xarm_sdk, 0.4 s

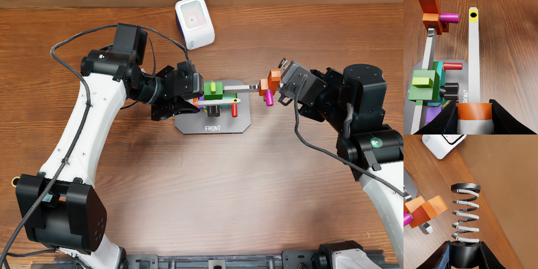R 384 -179 250, 81 23 -54, 58 -47 66, 22. L 344 54 209, 0 -76 -65, -100 0 1, 25. Camera 49 44 896, 31 -1 -95, -2 -100 0
right.set_servo_cartesian([383.5, -179.1, 250.4, 129.3, -31.0, 82.8])
right.set_gripper_position(193)
left.set_servo_cartesian([344.4, 53.7, 209.3, 179.1, -49.6, -89.1])
left.set_gripper_position(220)

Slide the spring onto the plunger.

right.set_servo_cartesian([366.4, -147.8, 267.9, 115.6, -19.0, 104.9])
right.set_gripper_position(0)
left.set_gripper_position(0)
